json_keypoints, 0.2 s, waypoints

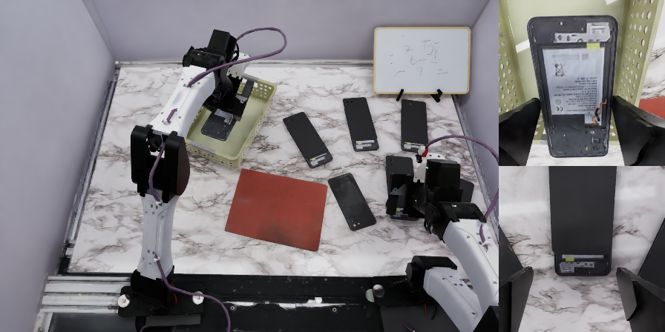R 206 -323 57, 60 -8 -80, -13 -99 0, 91. L 474 140 133, 38 -17 -91, -42 -91 -1, 75. Camera -155 76 940, 49 0 -87, -3 -100 -2
{"right": {"points": [134.4, -313.5, 152.8, 213.7, -267.8, 57.2, 199.2, -378.4, 57.5]}, "left": {"points": [429.3, 160.7, 241.8, 454.5, 97.1, 132.3, 494.5, 183.8, 132.8]}}

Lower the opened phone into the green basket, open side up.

{"right": {"points": [135.4, -316.3, 149.6, 216.5, -271.8, 54.9, 201.2, -382.7, 55.8]}, "left": {"points": [441.2, 169.8, 255.7, 471.7, 110.1, 148.3, 507.4, 182.8, 148.5]}}
